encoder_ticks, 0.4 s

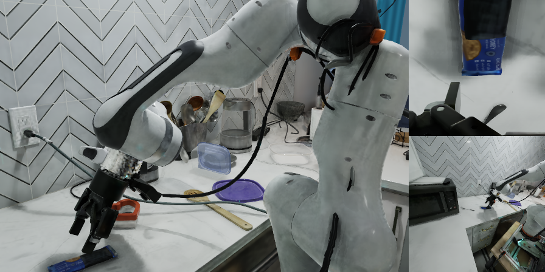R joints 47 -19 -45 -151 33 150 -89, -89 471 69, -50 23 -84, -46 -89 2, 87. Camera -535 -57 483, 86 44 -26, 45 -89 0
2579,1827,1535,334,2427,3750,1039,87

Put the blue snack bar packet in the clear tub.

2597,1838,1516,349,2449,3751,1009,87
